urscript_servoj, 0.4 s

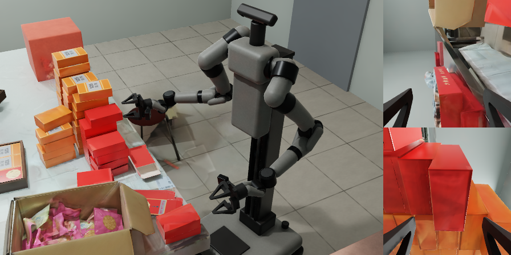R joints 36 13 52 -102 -67 -35 12, 354 -518 245, 95 -30 0, 0 0 100, 74. L joints 43 29 10 -124 -76 -15 5, 437 212 206, 95 -24 -17, -17 4 -98, 78. Torso joints 672. Base. Camera 1269 1066 1369, -53 -63 -56, -76 65 0
servoj([0.6210, 0.2195, 0.9090, -1.7850, -1.1693, -0.6037, 0.2162]) # right
rq_move(46) # right
servoj([0.7515, 0.5038, 0.1734, -2.1667, -1.3207, -0.2644, 0.0799]) # left
rq_move(34) # left
set_torso([0.672])
set_base([0.000, 0.000, 0.0000])

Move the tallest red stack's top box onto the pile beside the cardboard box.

servoj([0.5259, 0.2539, 0.8614, -1.7087, -1.1941, -0.5791, 0.2162]) # right
rq_move(76) # right
set_base([0.000, 0.000, 0.0006])
